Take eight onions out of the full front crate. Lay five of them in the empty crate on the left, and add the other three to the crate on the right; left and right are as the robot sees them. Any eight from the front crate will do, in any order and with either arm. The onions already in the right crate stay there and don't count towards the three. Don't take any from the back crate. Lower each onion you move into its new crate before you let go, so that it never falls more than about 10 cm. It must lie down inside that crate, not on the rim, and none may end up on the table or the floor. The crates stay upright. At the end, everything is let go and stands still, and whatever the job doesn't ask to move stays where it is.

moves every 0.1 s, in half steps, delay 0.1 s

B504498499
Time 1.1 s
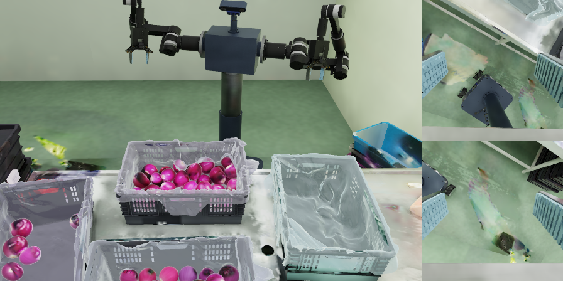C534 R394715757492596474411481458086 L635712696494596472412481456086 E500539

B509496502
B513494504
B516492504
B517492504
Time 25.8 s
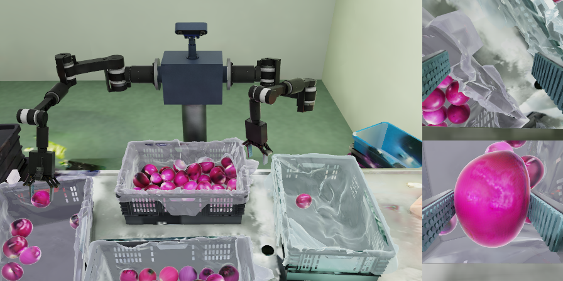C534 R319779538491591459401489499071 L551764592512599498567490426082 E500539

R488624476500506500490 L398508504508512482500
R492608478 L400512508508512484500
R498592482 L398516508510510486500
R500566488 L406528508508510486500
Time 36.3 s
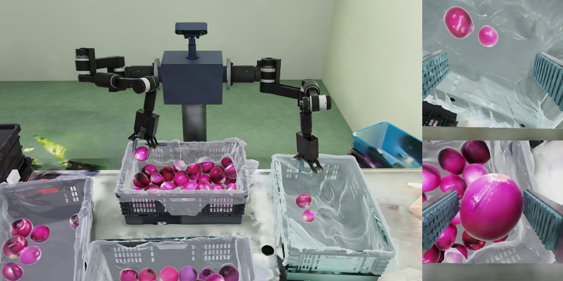C534 R416755591478597488407482533067 L606763561516598492543486411083 E500539

R394498426492484500490
R392500426490484500490 L476502512502504498500
R394502428490484500490 L450502524504508496500
R394502429492482500490 L430500534506514496500
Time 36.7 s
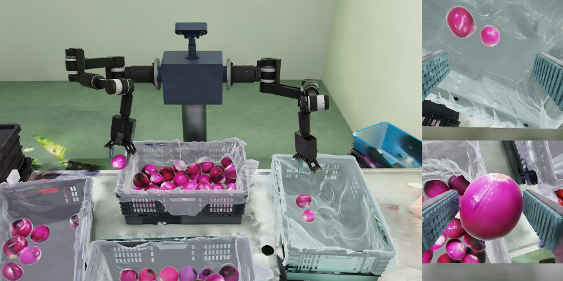C534 R394754575480595478403484520067 L603763563517598493541486410083 E500539

R394500429492482502490 L420500540510518496500
R394500429490484502490 L416502542512518494500
R394502429490484502490 L416502542512520492500
R394512427492484502490 L414502542512524494500
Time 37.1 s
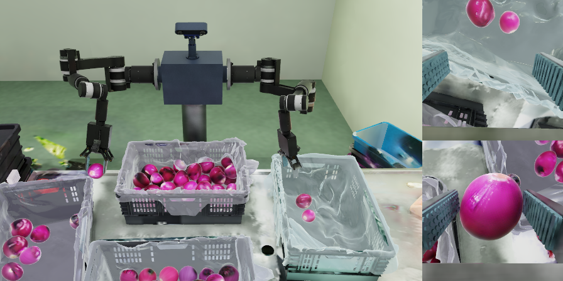C534 R372754559483593469402483506067 L586763572520598498529492405083 E500539

R398522428492484502490 L414502542514524494500
R406540430490484504490 L414500542516524494500
R410552430492484504490 L414500542516524494500
R420570434494486504490 L416502542516524494500
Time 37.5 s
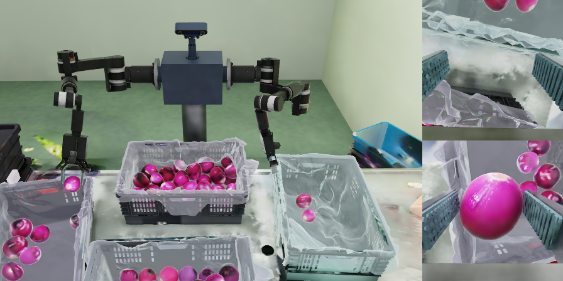C534 R351760543485590460402481493067 L567763581525597505511502401083 E500539

R434584440492488504490 L412502542516524494500
R448600446492488504490 L414502542516524496500
R458612454494488504490 L416502542516524496500
R472616462496490504490 L416504544516522496500
